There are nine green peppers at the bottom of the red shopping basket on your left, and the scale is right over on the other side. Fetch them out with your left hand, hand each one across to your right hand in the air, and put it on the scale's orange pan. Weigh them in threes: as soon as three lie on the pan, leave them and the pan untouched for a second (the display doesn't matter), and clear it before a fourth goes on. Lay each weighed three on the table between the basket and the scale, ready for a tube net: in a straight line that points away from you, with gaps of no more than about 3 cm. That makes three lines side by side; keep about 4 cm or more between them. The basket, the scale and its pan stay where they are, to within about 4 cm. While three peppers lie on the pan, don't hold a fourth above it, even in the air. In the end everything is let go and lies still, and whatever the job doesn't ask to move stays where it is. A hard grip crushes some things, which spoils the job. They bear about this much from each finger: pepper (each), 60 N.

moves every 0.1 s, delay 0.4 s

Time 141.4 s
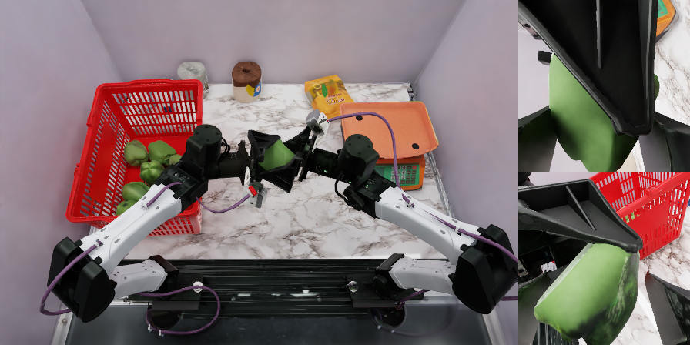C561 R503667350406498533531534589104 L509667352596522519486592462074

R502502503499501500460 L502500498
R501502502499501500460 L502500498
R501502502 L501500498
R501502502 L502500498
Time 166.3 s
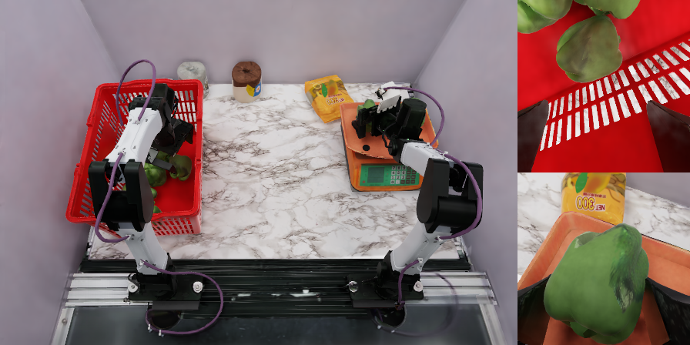C561 R583706416468535588592491538086 L436712378488598517536488593103

R499514497495499501490 L499504497
R499513496495500501490 L499501498
R499513496495500501490
R499512495495500501490
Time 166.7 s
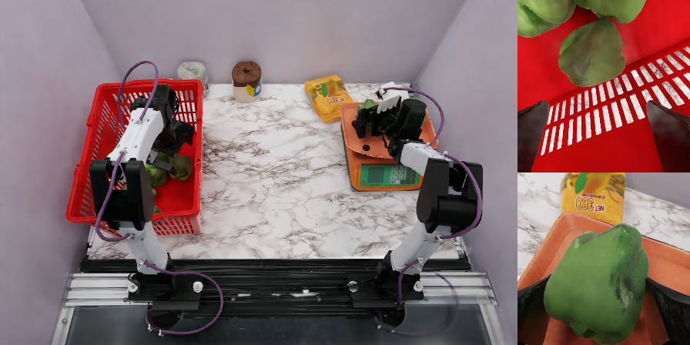C561 R583706416468534588592491537086 L436714377485598515536491593103

R499511495495500501490
R499511496495500501490
R499510496496500500490
R498509496496499500490
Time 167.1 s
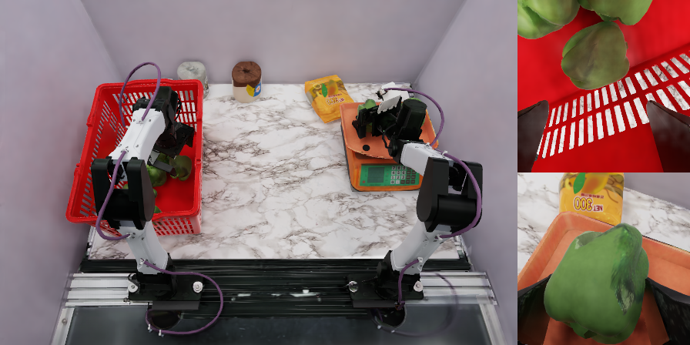C561 R584707416468534588592491537085 L435715377484598514536493593103

R498507496496499500490
R497506496497499501490
R496504496
R496502497
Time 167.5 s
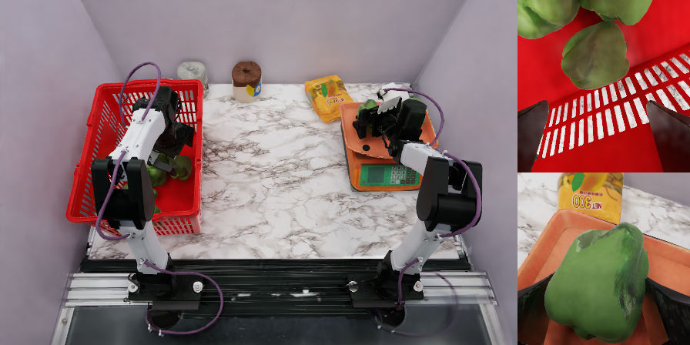C561 R584708416468535588593491537085 L435715377484598514536493593103

R496501498
R496501498
R496501498
R497501498
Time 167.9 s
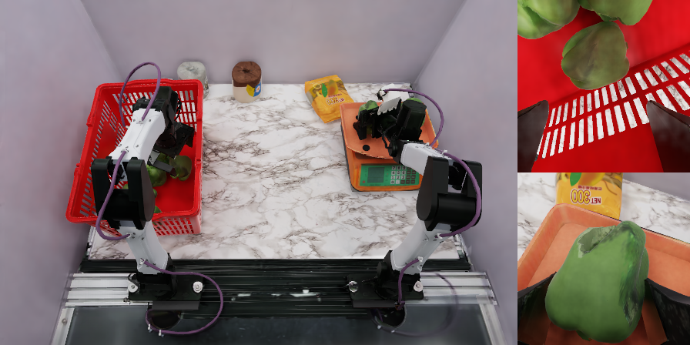C561 R585709416469536588593492536083 L435715377484598514536493593103

R497501498
R497501498499499500514 L498507504504491503500
R497501498499499500512 L496515509509481507500
R497501498499499500521 L496531511509482508500
R498498500501499500511 L497538514510486507500
R500495493499499500508 L496536516508493505500
R502492486497499499500 L495535515506497503500
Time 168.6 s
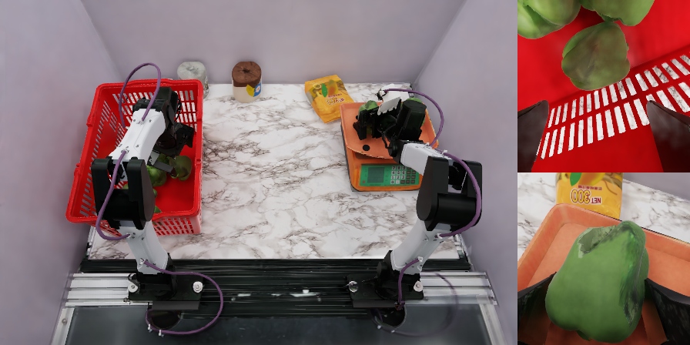C561 R585709415469537587593492537088 L435716376483598513533493594103

R506474474496500499500 L496529513504499502500
R510456464 L495526510
R515440469504502498500 L495519507501499502500
R519426482513503497500 L495516506
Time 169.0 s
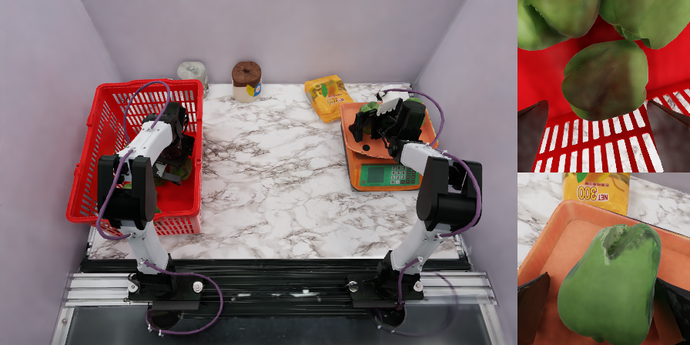C561 R583710414466538586592495539103 L435728376476596513521492597103

R519439497515504496500 L495511505
R516457506513503496500 L495508503
R514468511511503496500 L495505503
R515469513512503496500 L496505503
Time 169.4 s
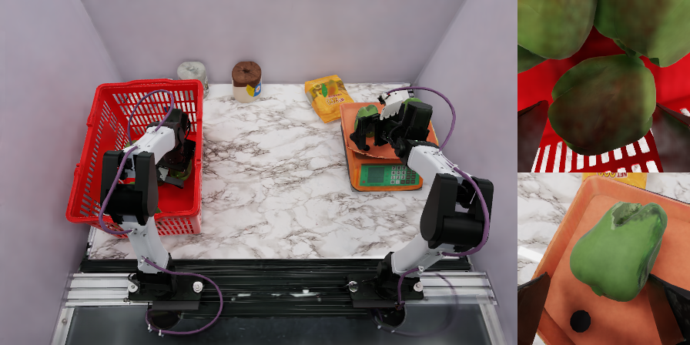C561 R582704402463547580591501541103 L434735377476596514521491597103

R515466516514504496500 L496505502
R515464517515504496500 L495505502
R514464517515504496500 L496504502
R511466516514503496500 L497503501
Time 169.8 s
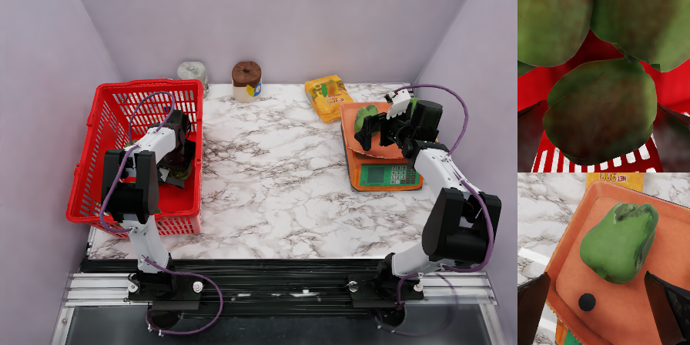C561 R583700398463547580591501541103 L435736377476596515521491597103

R508471514512502496500 L498501501
R505480510509502497500
R504490506505501498500
R502498502
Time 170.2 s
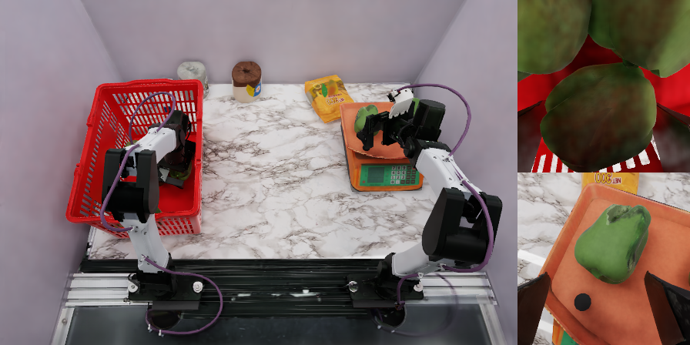C561 R585697400464544582592500540103 L434737378474596514521491597103

hold
R500503499
R500503499
R499503499
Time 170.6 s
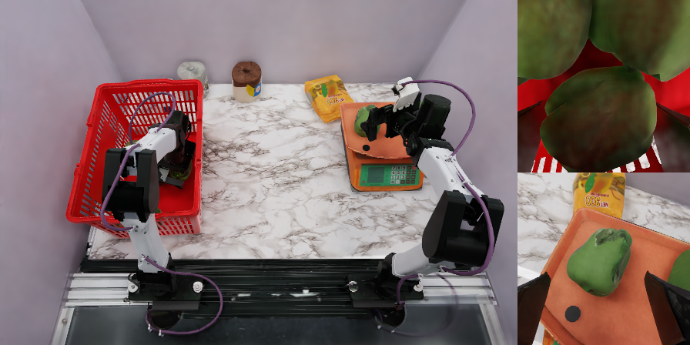C561 R586691403467537587592493538103 L433737378474595514521491597103

R499503499
R500503499
R500503499
R500503499
R499503499
R499503499
R499503499
R499503499
R499503499
R495501495499498502500 L501499500500500500460
R490499491498497504500 L501499500499500500460
R483496483498494507500 L500500500500500500460
R477493476498492510500 L500499500499500500460
R471489468498490512500 L500492494497501500460
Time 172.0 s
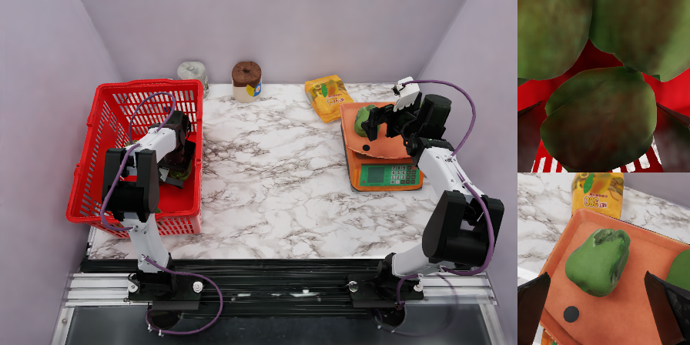C561 R587691403467537587592493538103 L433737378474595514521491597098

R466490463496488514500 L499484488495501500460
R463492460495487515500 L499463487496503497490
R462493458494487516500 L499442488498504495490
R461495457493487516500 L503417491506508488490
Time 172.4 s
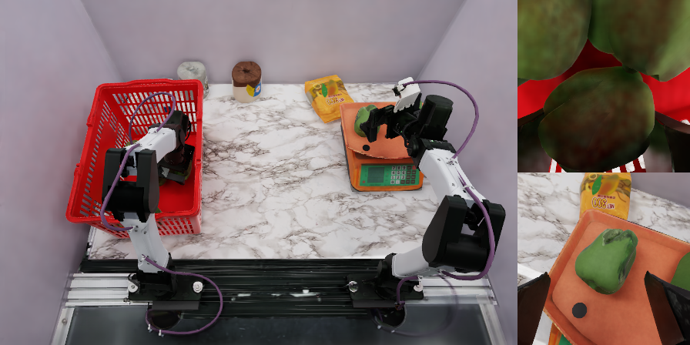C561 R584688400463536586591496542103 L433737378474595514521491597075

R460494457493486516500 L508399491512511483490
R459493457493486516500 L512393486515514478490
R459494457492485516500 L515395482515516476490
R460494457492486516500 L520401480514518475490
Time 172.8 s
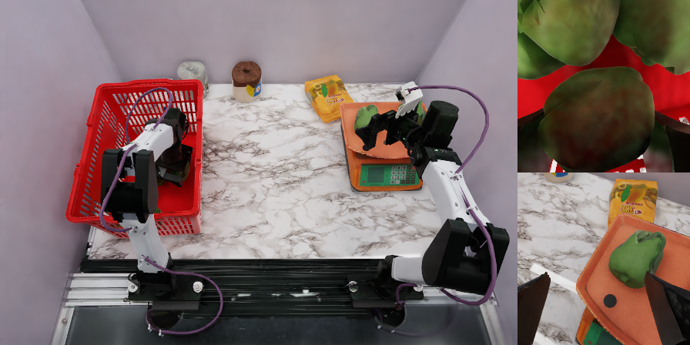C561 R577682390451531582587505550103 L432731374476597508521497598075

R461495457492486516500 L524403479514519474490
R461496458492486516500 L535405481515522473490
R461495459491486515500 L543405481517523473490
R461493461492485515500 L559413483519525474490
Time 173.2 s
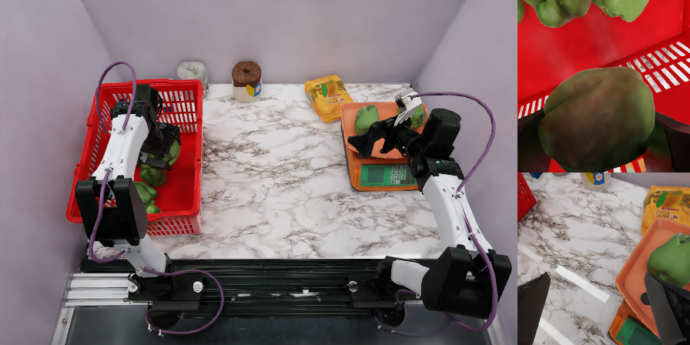C561 R567676379439525575579515559103 L432701373493597524526478594075

R462492463492486514500 L570422485520526474490
R462493464492486513500 L585439488520527476490
R461492466493486513500 L596447491521527477490
R460492469494486512500 L603454492523526474490
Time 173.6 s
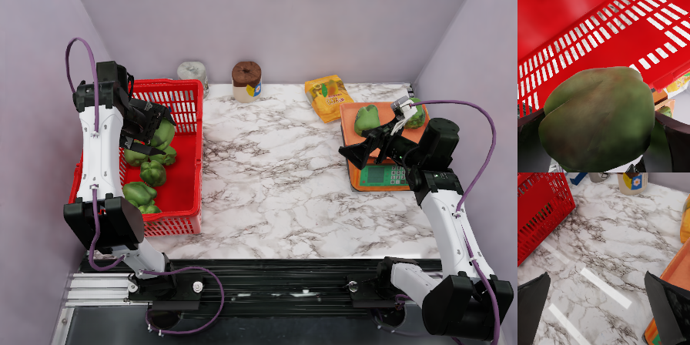C561 R557672368428518567569526567103 L437675371517591537532459586075

R460492471494486511500 L604458495525523471490
R460492476494487510500 L601467493525521464490
R461493480495489509500 L600469493526520459490
R464497487495492507500 L593478486523520455490
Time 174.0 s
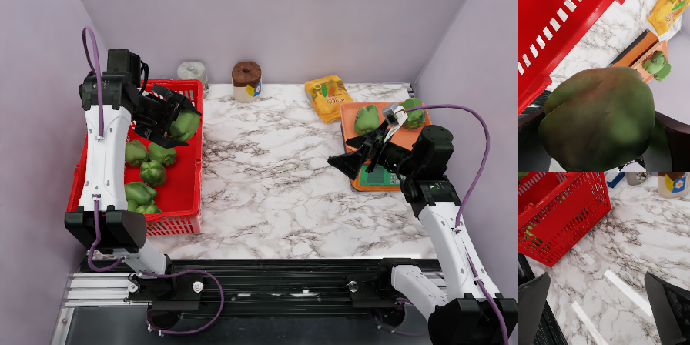C561 R546667358418512556556535575103 L459661368542581541541443571075

R467501494496495505500 L586481481522520453490
R474505501496497503500 L570495478515518460490
R480508504496499502500 L557509473509518467490
R489506505497500501500 L540499476508515475490
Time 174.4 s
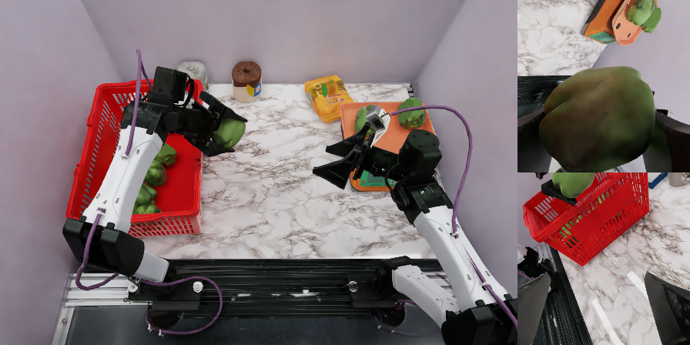C561 R533663349409506542541541582103 L487663364567563539537426557075

R494504504 L524480485510511481490
R496503503 L513463496514507485490
R497502503 L509465496514506487490
R497502503 L507472493511507490490
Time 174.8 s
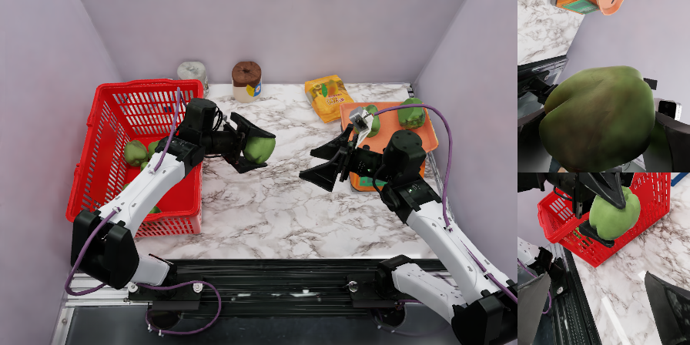C561 R525663347407505536535544583103 L505676359584544531522419554075

R497503502 L506476492509507491490
R497502502 L505480492508506493490
R498502501 L503484493507504495490
R499503500 L502488495505502497490
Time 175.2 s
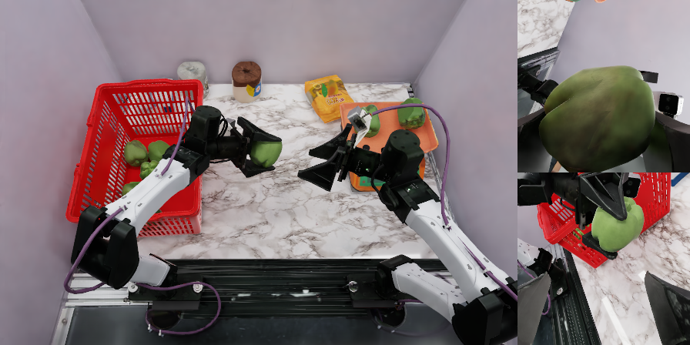C561 R525664347407505536535544583103 L508674359588536531517416551075

R500503500 L501492496504501498490
R500504500 L500496499
R500503499
R500503499 L500503501
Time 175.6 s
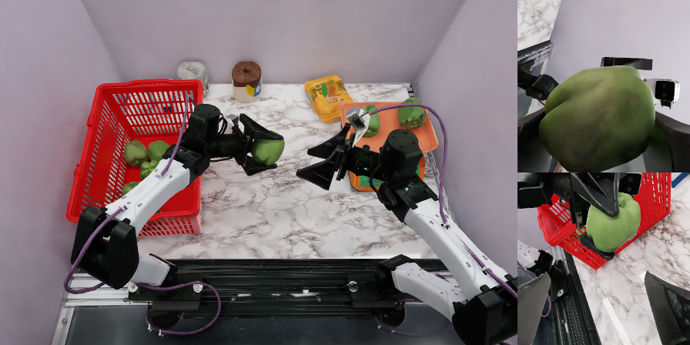C561 R524663348407505537535545582103 L510670358591530528514412546075

L500504501
L499503502
L499502502
L499502502
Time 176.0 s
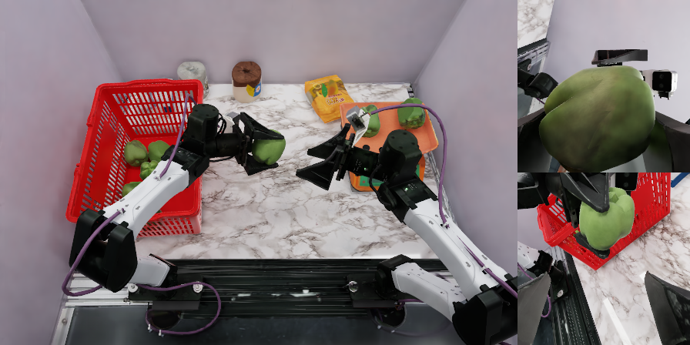C561 R524664348407505537535545582103 L510668357592527528513411543075

L500502502
L500502502
L500502502
L500502502
L500502502
L500501501
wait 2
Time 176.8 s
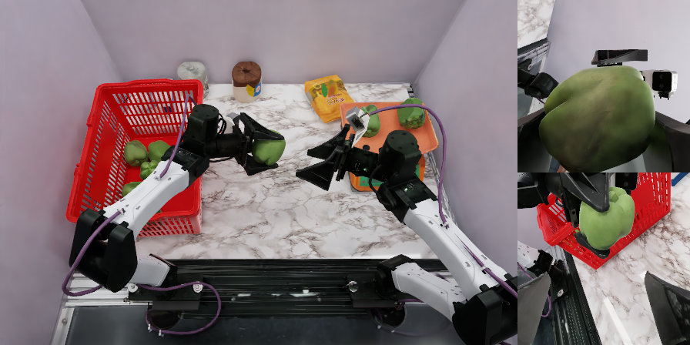C561 R524664348407505537535546582103 L510668357592527528513411543075

hold
R496487507509497504500
R492474515519494507500
R482483523521493509500
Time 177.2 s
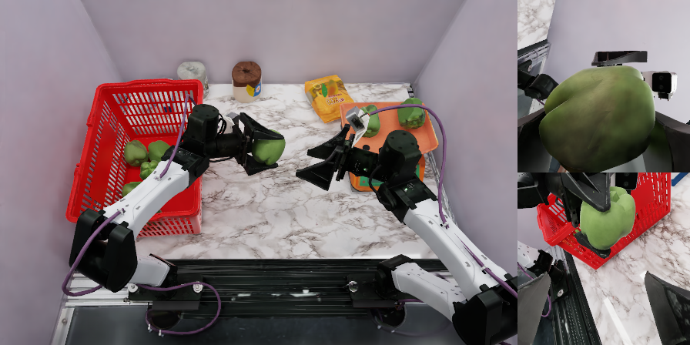C561 R524664348407505537535546582103 L510668357592527529513411543075

R475496527520494510500
R465502524513496507500
R456502518506498504500
R458491513505499503500
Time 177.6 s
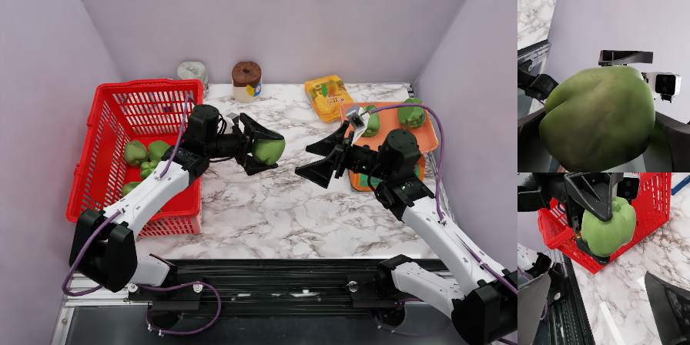C561 R523662350406500535532541585103 L510669357592528529513411544075

R463480515506501503500
R473480515508503504500
R478486512508503504500
R483497508506502502500
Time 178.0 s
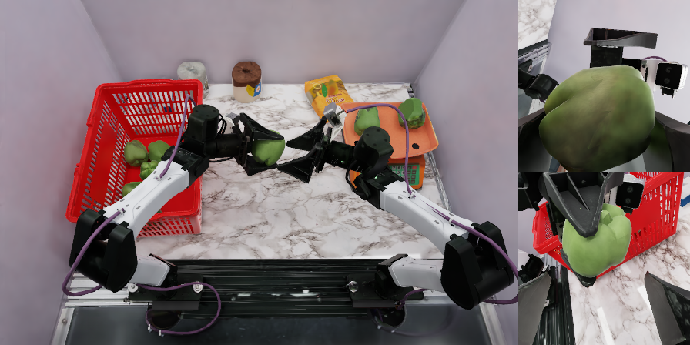C561 R511669356404496528525538589103 L510669357592528529513411544075

R485502506505501502500
R491498506505502502500
R495494505505502502500
R499492505505502502500
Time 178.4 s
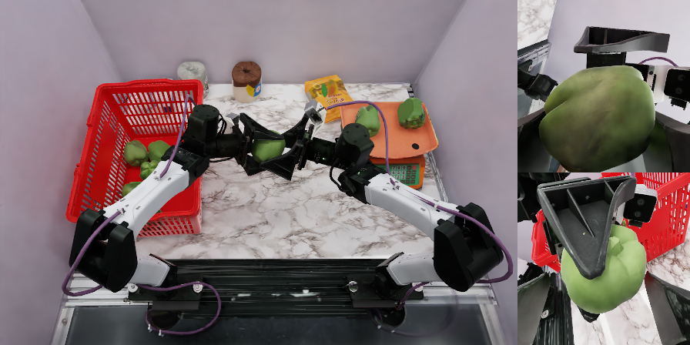C561 R501669357404495527523538590103 L510669357592528529513411544075

R500493505505502501500
R500493504505501501500
R499494504504501501500
R499494504504501501500
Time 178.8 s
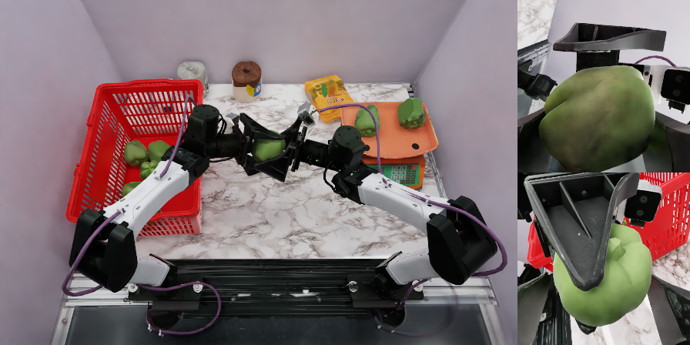C561 R499671357404495527523538590103 L510669357592528529513411544075

R499495503503501501500
R499496503
R499497502
R499498501
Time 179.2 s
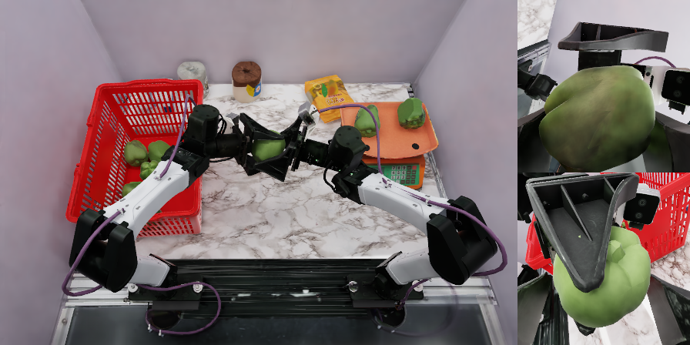C561 R499670358404494528524536590103 L510669357592528529513411544075

R499497500
R500496500
R500497500
hold
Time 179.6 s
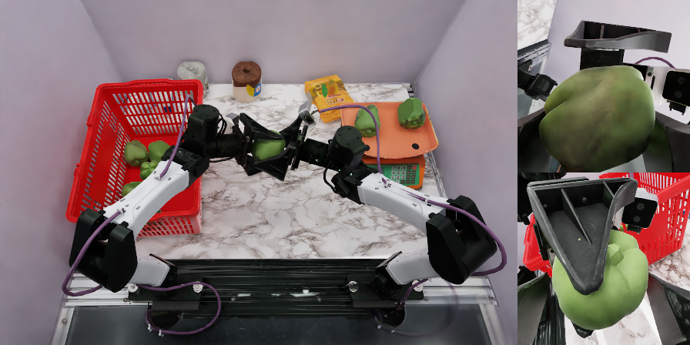C561 R499670358404493529525534591103 L510669357592528529513411544075

hold
hold
hold
R500500499499499500460
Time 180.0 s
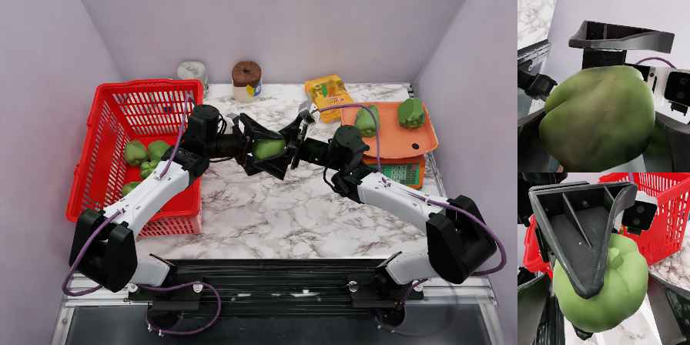C561 R498669359404492529525534591103 L510669357592528529513411544075

R500500499499499500460
R500500499499499500460
R500500500500500500460
R500500500500500500460
R500500500500500500460
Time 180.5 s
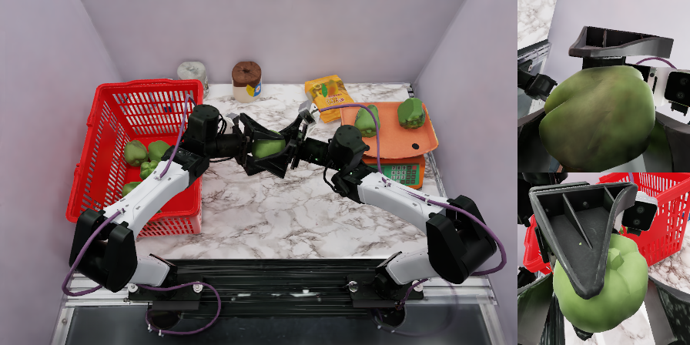C561 R498669359404492528524534591086 L510669357592528529513411544075

hold
hold
hold
hold
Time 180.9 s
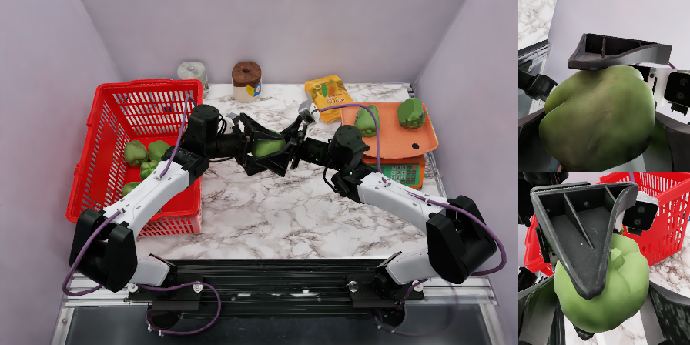C561 R498669359404492528524534591080 L510669357592528529513411544075

L500500500500500500526
L500500500500500500526
L500500500500500500525
L499503499
L499506499
L499506499
L499506499
